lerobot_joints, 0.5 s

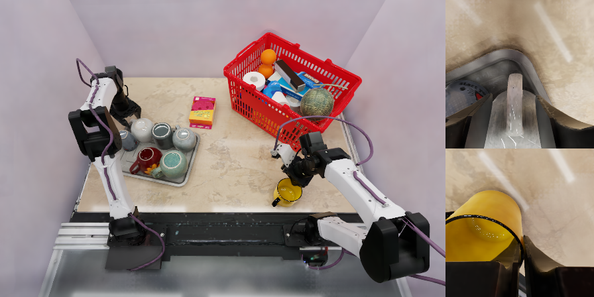R joints 11 65 39 -50 -13 -38, 180 -254 74, 18 25 -95, 77 -64 -2, 6. L joints 12 136 120 -64 -8 -40, 462 403 55, 11 15 -98, 79 -61 -1, 51. Camera -108 11 855, 48 0 -88, 0 -100 0
{"right_j1.pos": 10.7, "right_j2.pos": 64.7, "right_j3.pos": 38.8, "right_j4.pos": -49.7, "right_j5.pos": -12.6, "right_j6.pos": -38.3, "right_grip.pos": 6, "left_j1.pos": 11.9, "left_j2.pos": 136.1, "left_j3.pos": 119.9, "left_j4.pos": -64.3, "left_j5.pos": -7.8, "left_j6.pos": -39.7, "left_grip.pos": 59}

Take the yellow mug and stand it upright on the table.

{"right_j1.pos": 10.2, "right_j2.pos": 65.0, "right_j3.pos": 38.5, "right_j4.pos": -48.1, "right_j5.pos": -12.7, "right_j6.pos": -38.4, "right_grip.pos": 0, "left_j1.pos": 11.8, "left_j2.pos": 136.1, "left_j3.pos": 119.2, "left_j4.pos": -63.3, "left_j5.pos": -7.9, "left_j6.pos": -39.3, "left_grip.pos": 58}
